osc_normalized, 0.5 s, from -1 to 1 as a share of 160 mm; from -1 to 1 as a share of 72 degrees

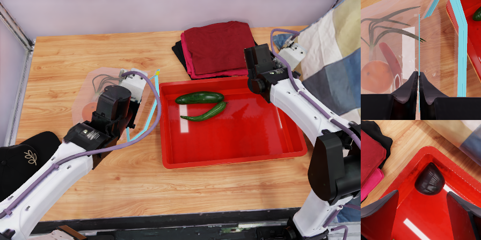R 460 -295 119, 55 -57 -61, -75 -66 -5, 65. L 368 147 166, 79 -15 -59, -34 -92 -21, 1. Camera 11 17 866, 40 -2 -92, -5 -100 0

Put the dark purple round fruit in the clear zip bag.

[0.003, -0.003, 0.001, -0.003, 0.002, 0.002, -0.48, 0.000, 0.000, 0.000, 0.000, 0.000, 0.000, 1.00]
